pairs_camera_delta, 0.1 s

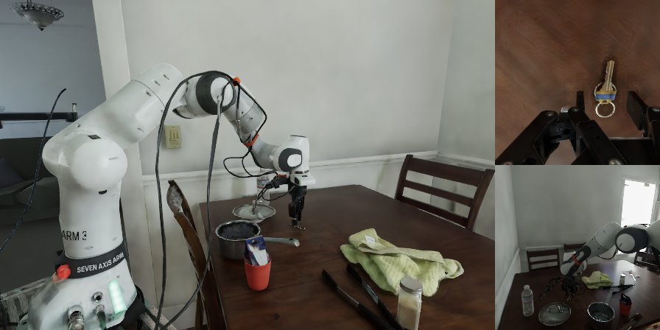R 200 227 1090, 1 98 21, 46 -19 87, 48. Camera 498, -3 -98 -22

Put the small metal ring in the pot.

position x=+4 y=+8 z=+4 rotation rx=+0.5 ry=-2.0 rz=-1.0 grip=+1
